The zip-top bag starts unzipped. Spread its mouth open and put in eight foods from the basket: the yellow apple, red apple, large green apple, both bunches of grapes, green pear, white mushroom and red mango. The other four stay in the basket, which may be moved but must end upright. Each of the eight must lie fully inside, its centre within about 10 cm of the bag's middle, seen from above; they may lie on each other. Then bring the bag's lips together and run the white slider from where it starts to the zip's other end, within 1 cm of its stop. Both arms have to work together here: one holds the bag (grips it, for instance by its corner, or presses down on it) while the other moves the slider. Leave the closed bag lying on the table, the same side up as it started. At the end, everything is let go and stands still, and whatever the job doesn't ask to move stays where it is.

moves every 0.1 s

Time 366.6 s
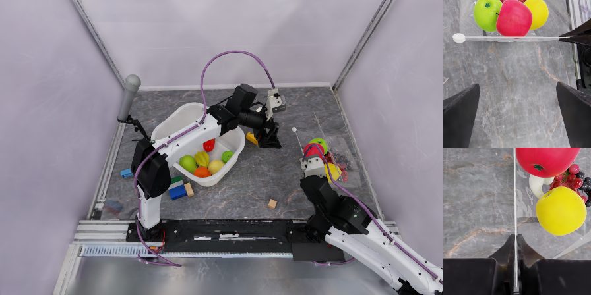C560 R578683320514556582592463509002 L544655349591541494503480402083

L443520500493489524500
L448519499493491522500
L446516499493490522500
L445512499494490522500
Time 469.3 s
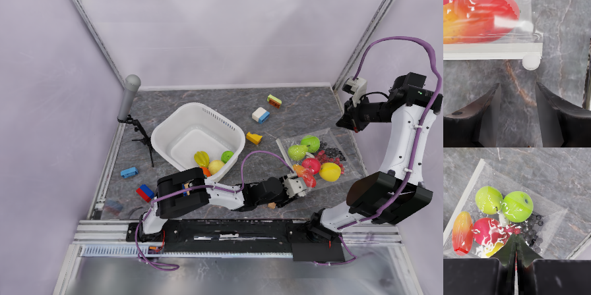C560 R594648359453570554573497568000 L564700313588539526527503404036

R505507497495501502500 L519485496499500492500
R505508498495501502500 L520486497499500493500
R505508498496501502500 L523484498500500492500
R505508498496502502500 L522480498500500492500
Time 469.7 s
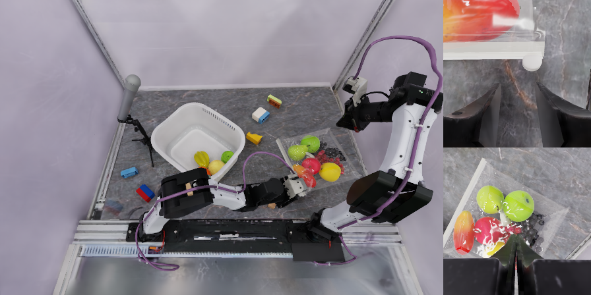C560 R595648359452570553573498568000 L565703313588539526528502404036

R505508498496502502500 L520478497500500492500
R504508499496501502500 L518477496500501492500
R502507499497501501500 L517477496500501492500
R501504499 L516479496500501492500
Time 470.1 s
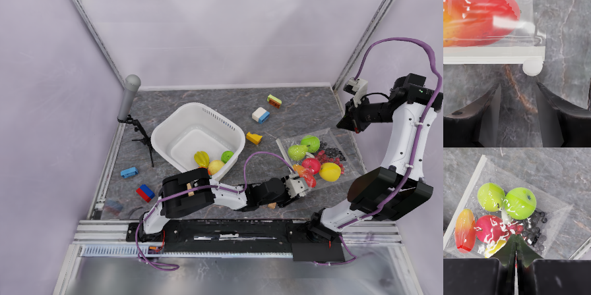C560 R596650359452571551574502567000 L566702313588539526528502404036

L516479496500501492500
L514480496500501493500
L510486496499500495500
L505493498
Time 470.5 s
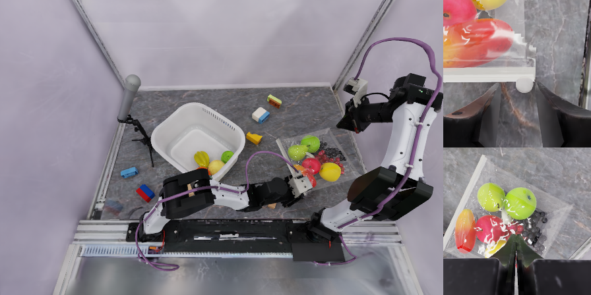C560 R596650359452571551574502567000 L570697312591533526527501404036

hold
L499502500
L498502501
L498502501
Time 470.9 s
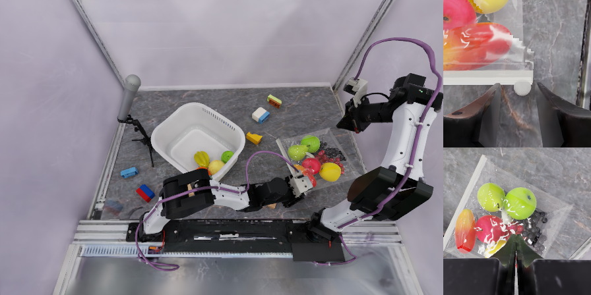C560 R596650359452571551574502567000 L570697312591532526527500404036

L498502501
L498502501
L498502500
L498502500
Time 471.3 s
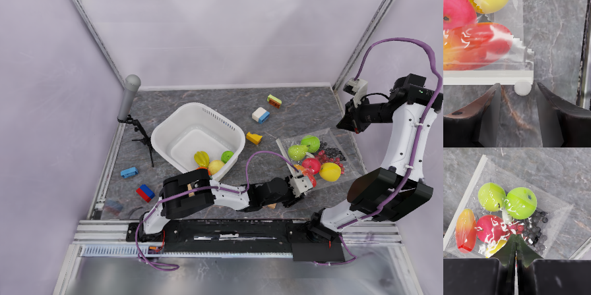C560 R595650358452571551574502567000 L570697312591532526528500404036

L498502500
L498502500
L499502497500500501463
L499502495500501501463
L499502495500500501477
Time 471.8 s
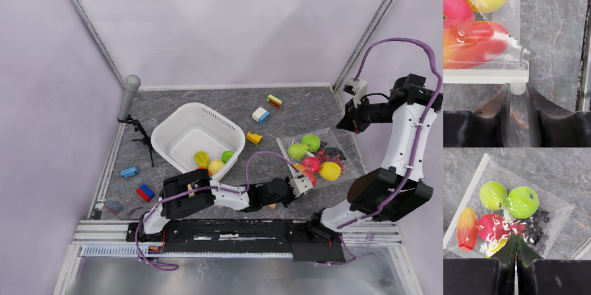C560 R595650358452571551574502567000 L570697312591532526528500404015

L499502496500501501485
L499502496500501501485
L499502496500501501485
L499502496
L499502496
L499502496
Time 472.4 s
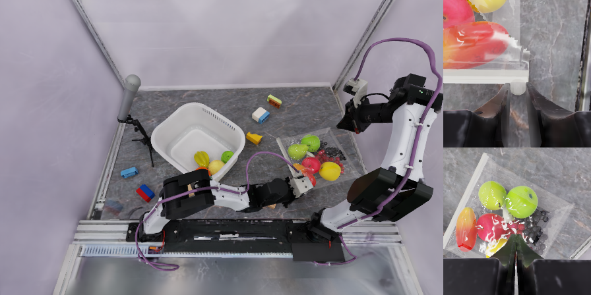C560 R596650358452571551574501567000 L570697312591532527528500404015

L499502497
L499502498
L499502498
L499502498
L499502498
L499502498
L499502498
L499502498
L499502498
L499502498
L499502499
L500497500499500501490
L500492501497500501490
L502483504494500502490
L504475506491500503490
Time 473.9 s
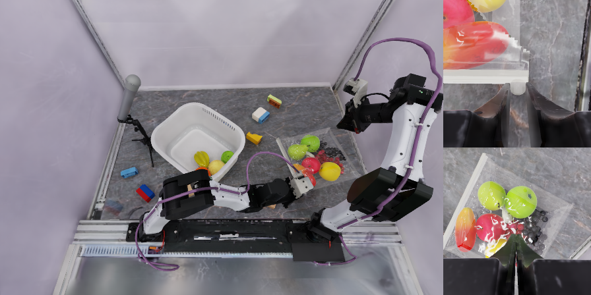C560 R596650358452571551574501567000 L570697312590534526528500404015

L505465510487500504490
L507455513484500502490
L507447516482500501490
L507443520481499500490
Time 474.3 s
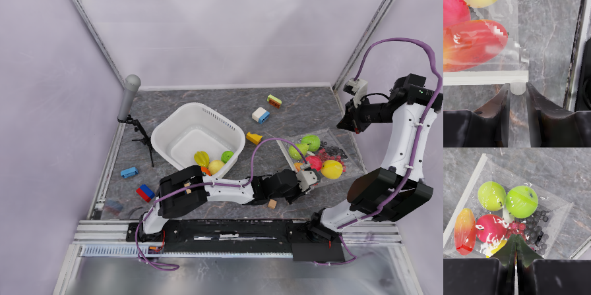C560 R596650358452571551574501567000 L572690313588544520527490404015

L506443523481499500490
L505443525481498500490
L505446526481498501490
L506450527482498501490
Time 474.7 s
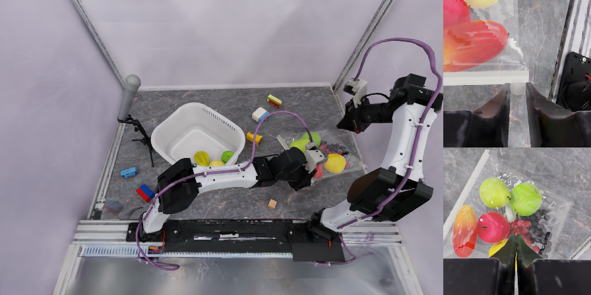C560 R596650358452571551574501567000 L574677318586550512528474408016

L508457528484498500490
L507466528485498501490
L504473526487498502490
L504477525489498501490
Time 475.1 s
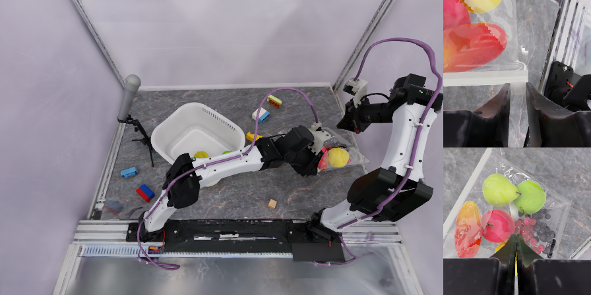C560 R596650358452571551574501567000 L576668323584554506530462412016

L501484519492498500490
L500489515495498499490
L499493512497498499490
L500494511498498499490
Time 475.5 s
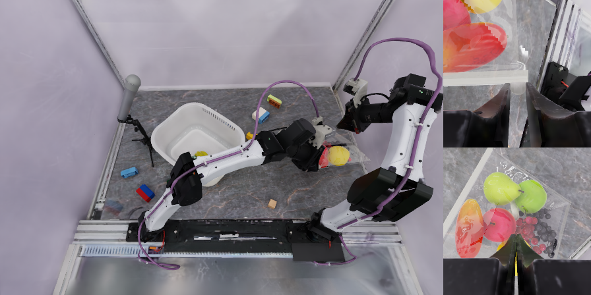C560 R596650358452571551574501567000 L577666325584555504530460414016

L500494511498498499490
L500494511498498498490
L500495510498498498490
L500496509
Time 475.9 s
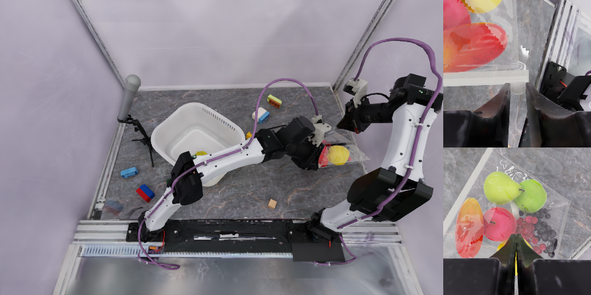C560 R596650358452571551574501567000 L576665326584554502530458414016

L501497507
L502498506
L501499505
L501499504
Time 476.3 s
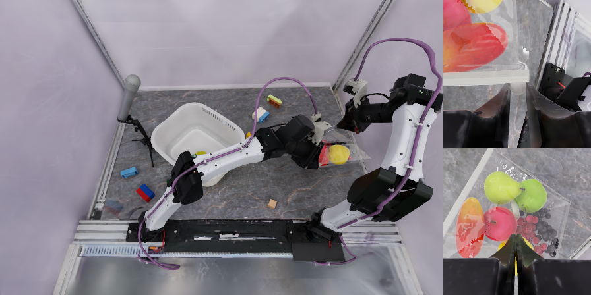C560 R596650358452571551574501567000 L577665326584554502530456415016

L501499504
L501500503
L501499503
L500499503
L501499502
L500499502
L501499502
L501499502
L501499502
L500499502
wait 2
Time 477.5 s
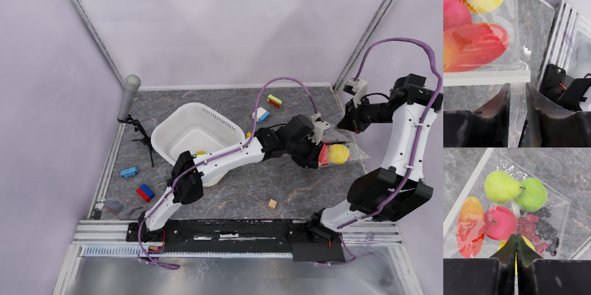C560 R596650358452571551574501567000 L577665327584554503531457415016

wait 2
L501499499
L501499498
R500486498502504502500 L501498500499500499490
R500471495504507503500 L500496501498499499490
R500458492506511504500 L500493504495497497490
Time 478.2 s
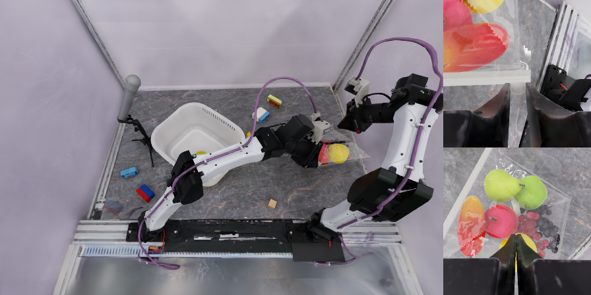C560 R597649358454571553577502564000 L576665328584554504532457416016

R498445490508512505500 L500490507492495496490
R494441488508513506500 L501484510488493494490
R492441486508512508500 L501479511485492493490
R491459489505509507500 L502473511482490492490
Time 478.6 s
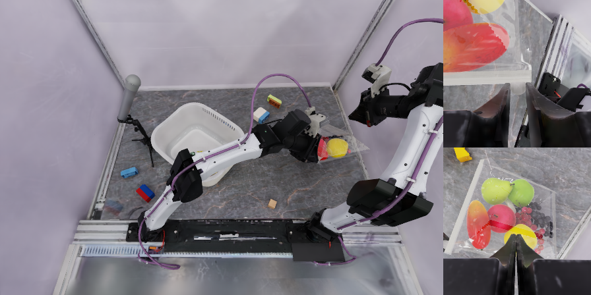C560 R599633357460565565584498554000 L577662332586550506536449422016

R491476491502505507500 L503469512479490491490
R491489493500502505500 L503468513478489491490
R492492496500500504500 L503469513477490490490
R493491497501500503500 L501471512478491491490
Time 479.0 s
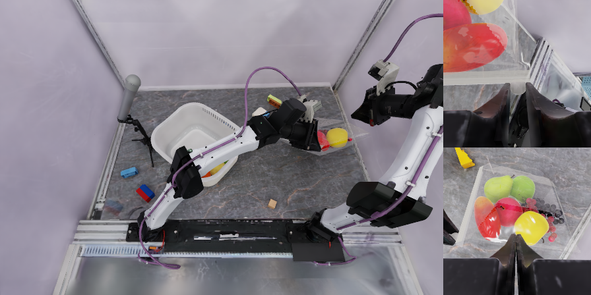C560 R598631355461564566586501550000 L577654339589544510539433437016

R494491498 L501475510479492492490
R495492498 L501480506483494493490
R496495499 L500485503485496494490
R497497499 L500487501487497495490
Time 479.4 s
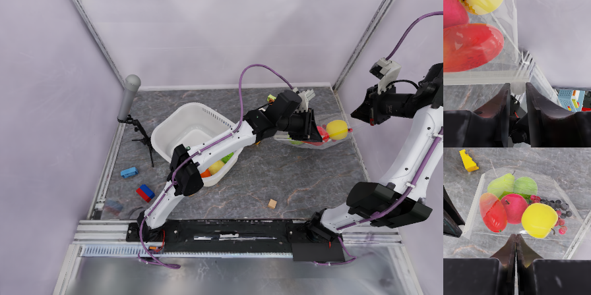C560 R597629355459563567586502551000 L577649344591539513540423449016

R499498500 L500489500487498496490
L499490499488499497490
L500492496490500498490
L499494496491500498490
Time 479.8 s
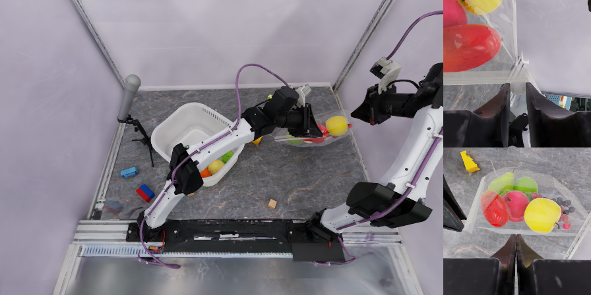C560 R597629355459562567586502551000 L577646346592536514539419456016

L499494496491500498490
L499493497490500498490
L499495495491501498490
L499496493492502499490
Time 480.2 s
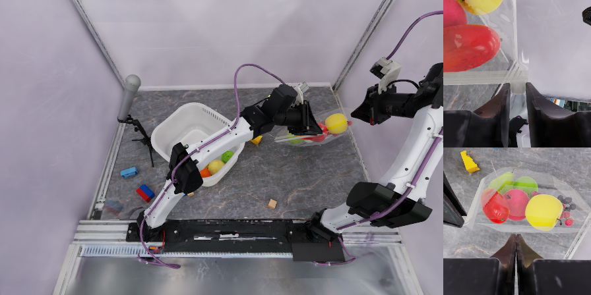C560 R597629355459562567586502551000 L576645348592535515538416461016

L500498491494502500490
L500499490495503500490
L500499490495503500490
L500499489495503500490
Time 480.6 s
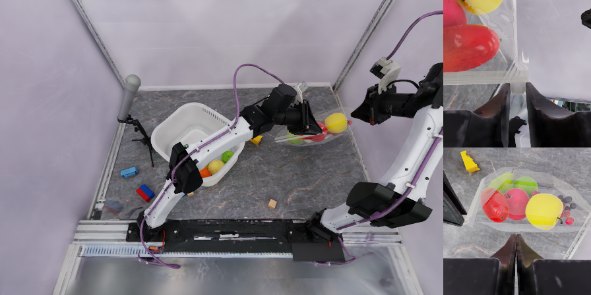C560 R597629355459562567586502551000 L576644349593535515538416462016

L500499490495503500490
L500500490496503500490
L500500490496503501490
L500501491497503501490
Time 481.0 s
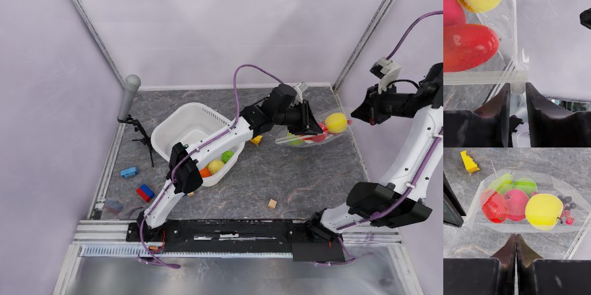C560 R597629355459562567586502551000 L576644348593535514537415464015

L500500493498503501490
L499501495
L500500497
L500501500
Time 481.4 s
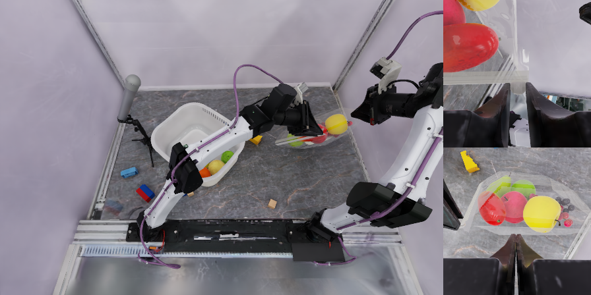C560 R597629355459562567586502551000 L576644346593535511537414465015

L500501501
L500502502
L501502502
L501502502
L501502502
L501502502
L501502502
L501502502
L501503500502500500490
L501503498503500501490
L501507495506502502490
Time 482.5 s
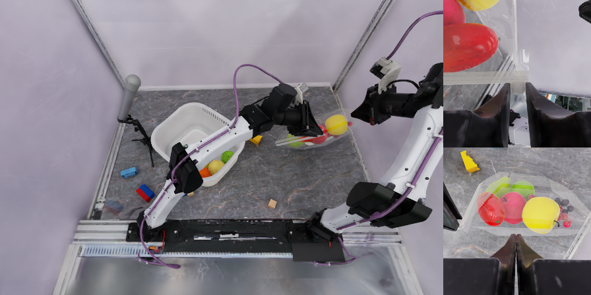C560 R597629355459562567586502551000 L576644346593536511537414465015

L501509492508503503490
L501514485512505505490
L501518480515507506490
L500522475518508508490
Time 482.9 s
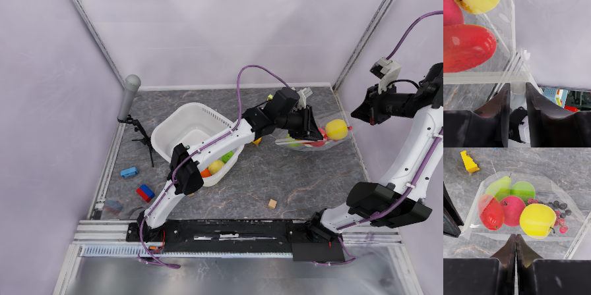C560 R597629355459562567586502551000 L577647343592537509537418457015

L497522472519508508490
L493520471521507508490
L490518472522506507490
L488517474523506506490
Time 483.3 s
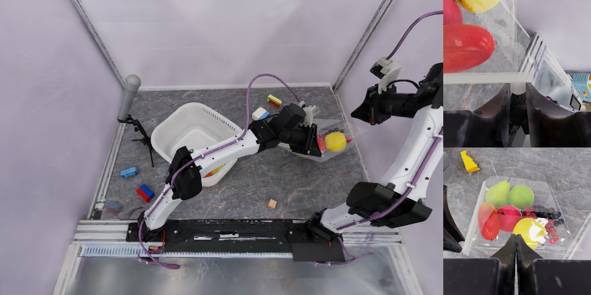C560 R597629355459562567586502551000 L578659333589545506539432438015

L488518474524506504490
L489516474524505503490
L490513474524505502490
L492512476524504501490
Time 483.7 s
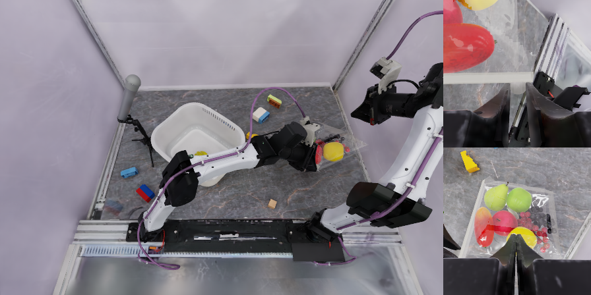C560 R597629355459562567586502551000 L576668325587549508537447423015

L492512476524503501490
L491513477524503500490
L491514478524502499490
L490514481523502497490
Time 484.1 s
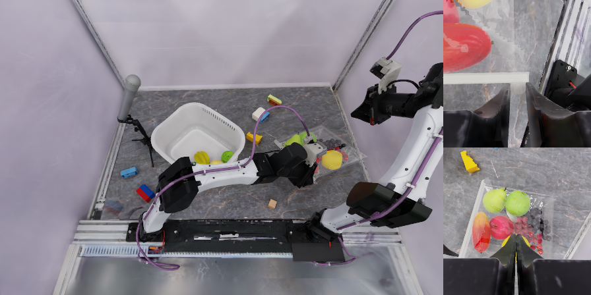C560 R597629355459562567586502551000 L574678316586550513534465413015

L490514484522501496490
L491513486521500495490
L492511487520499494490
L494510489518499493490
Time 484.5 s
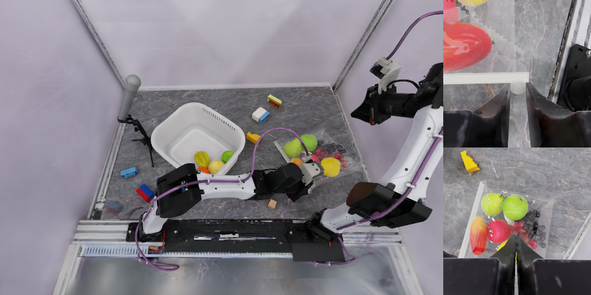C560 R597629355459562567586502551000 L572688311586547519531482407015

L494508492516498492490
L495501496512498493490
L496500497511498493490
L497501497510497493490
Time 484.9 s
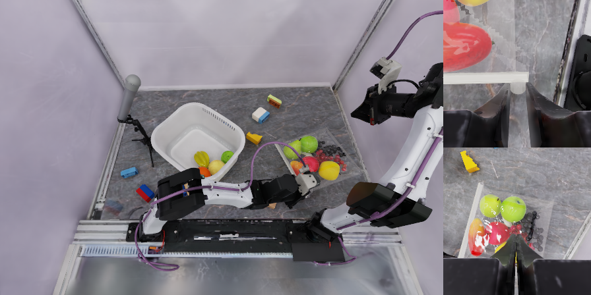C560 R597629355459562567586502551000 L571692308587543522529490405015

L497502497509497493490
L498503498509497494490
L498503499508498494490
L498505499507498495490
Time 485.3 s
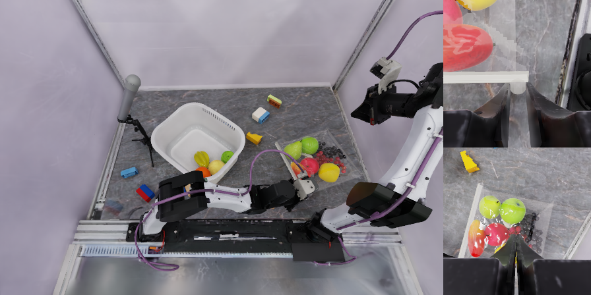C560 R597629355459562567586502551000 L571694307589539525530495405015

L497504499506498496490
L497506499506498496490
L497507499506498496490
L496508499506498496490
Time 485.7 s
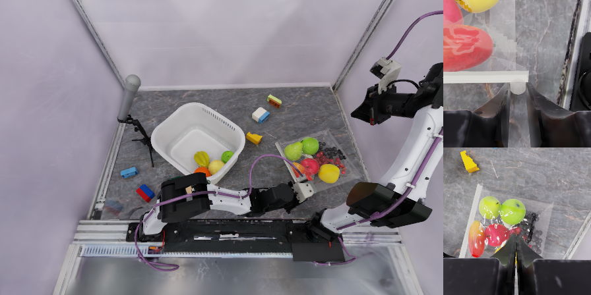C560 R597629355459562567586502551000 L571695306589536527530498405015

L496506499504498497490
L496503500503498497490
L495502501502498498490
L495502501502498498490
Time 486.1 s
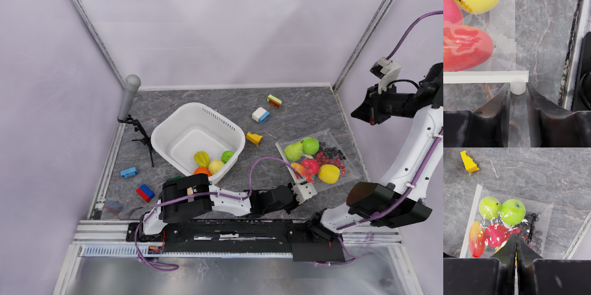C560 R597629355459562567586502551000 L571696306590535528530499405015

L495502500502498498490
L496502500
L497501500
L498501501
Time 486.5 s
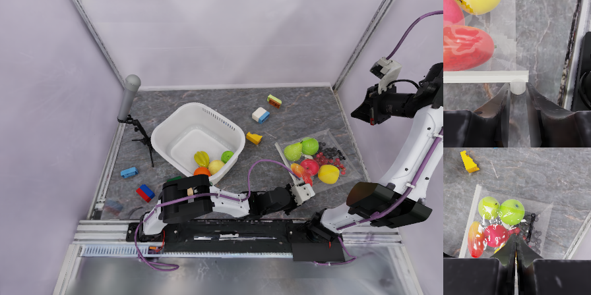C560 R597629355459562567586502551000 L570696306590532528530499405015

L498501501
L498501501
L498501501
L498502501
L498501501
L498502501
L498501501
L499501501
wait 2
L499501501500500501521
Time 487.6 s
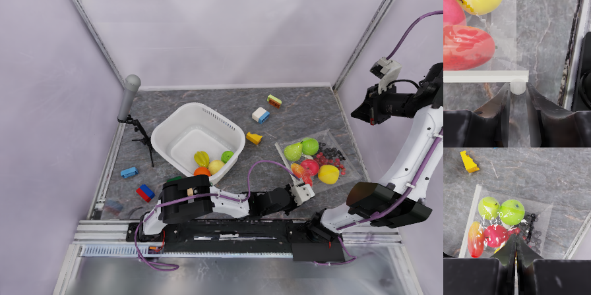C560 R597629355459562567586502551000 L570696306590532529531500405016

L499501501500500501521
L499501501500500501519
hold
hold
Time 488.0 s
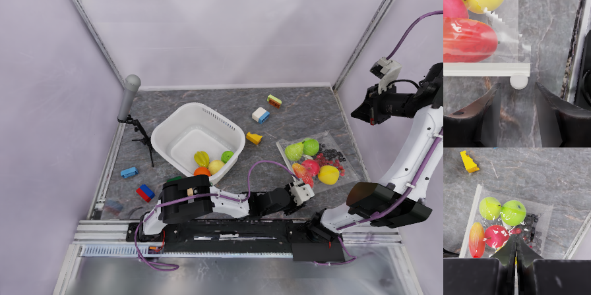C560 R597629355459562567586502551000 L570697306590533530531500405035

L501498500
L501498499
L501498499
L501498499
L493494497
L486490495
L475479495
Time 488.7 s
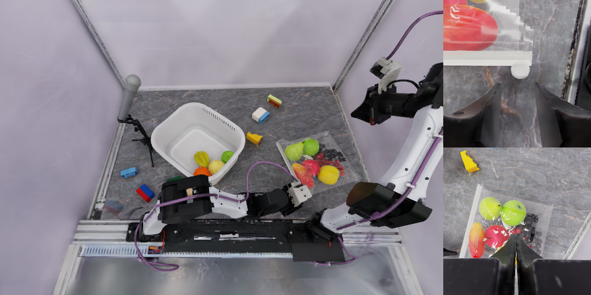C560 R597629355459562567586502551000 L566699306589536529531501405035

L471461497
L468447499500500496500
L466443501501500496500
L476461500
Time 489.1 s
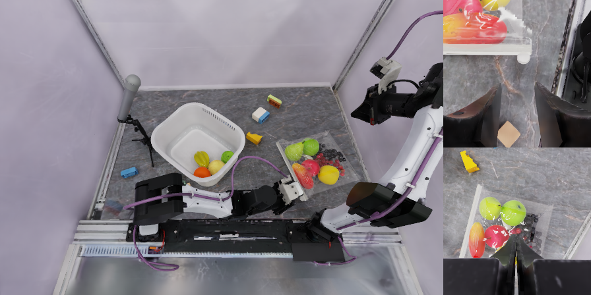C560 R597629355459562567586502551000 L557684304590532530531500405035

L485484500
L494503501
L496513501499501504500
L497510501499501503500
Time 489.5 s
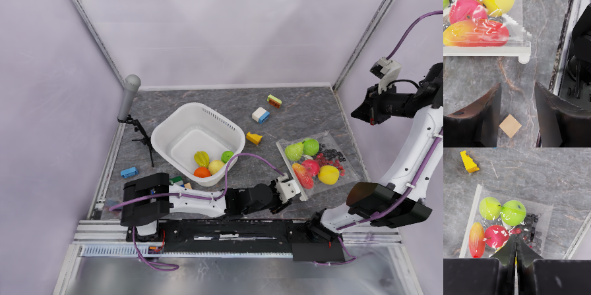C560 R597629355459562567586502551000 L555681304590531529531500405035

L498508502
L499506502
L499505502
L500504500
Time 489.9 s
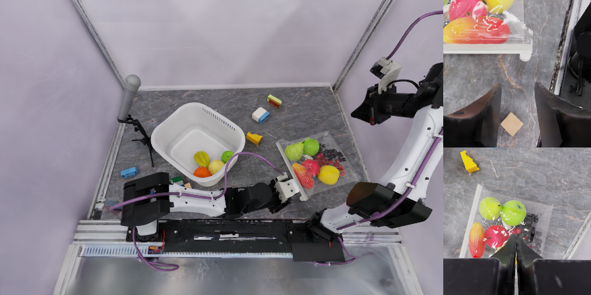C560 R597629355459562567586502551000 L554681304590532529530500405035

L500503500
L501503500
L501502500
hold
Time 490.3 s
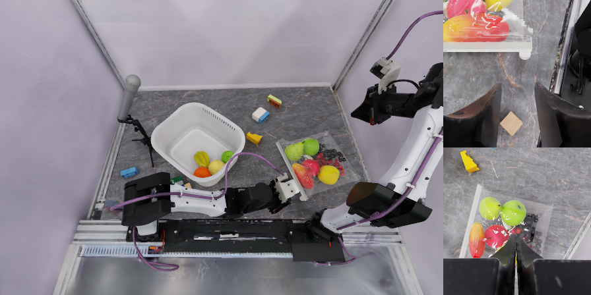C560 R597629355459562567586502551000 L554683304590533528530500405035

hold
hold
hold
hold
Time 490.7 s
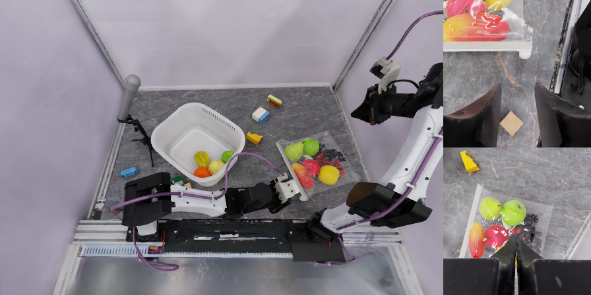C560 R597629355459562567586502551000 L554683304590533528530500405035

hold
hold
hold
hold
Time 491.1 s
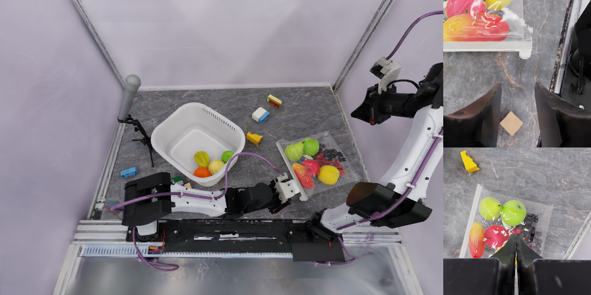C560 R597629355459562567586502551000 L554683304590533528530500405035

hold
hold
hold
hold
